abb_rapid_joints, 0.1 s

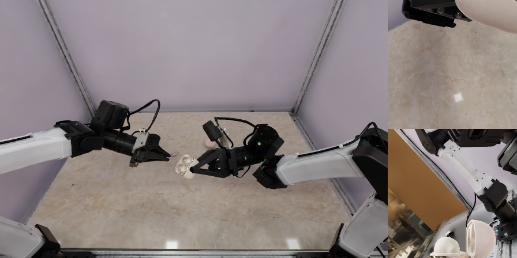R joints 48 95 43 68 -63 56, 151 -11 272, -36 93 12, 67 34 -66, 23. L joints -37 80 59 -19 48 55, 220 80 233, -4 -90 -43, -91 20 -35, 7. Camera -153 -16 674, 75 2 -67, 1 -100 -2
T_ROB_R: MoveAbsJ [47.5,95.1,43.1,67.7,-62.7,55.6], vmax, fine, tool0;
T_ROB_R: g_MoveTo 22.7;
T_ROB_L: MoveAbsJ [-36.6,79.9,59.1,-19.4,47.7,55.2], vmax, fine, tool0;
T_ROB_L: g_MoveTo 6.8;

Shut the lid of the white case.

T_ROB_R: MoveAbsJ [47.1,99.4,45.2,60.3,-66.1,58.2], vmax, fine, tool0;
T_ROB_R: g_MoveTo 0.0;
T_ROB_L: MoveAbsJ [-38.1,83.9,58.3,-14.0,57.1,61.6], vmax, fine, tool0;
T_ROB_L: g_MoveTo 5.6;
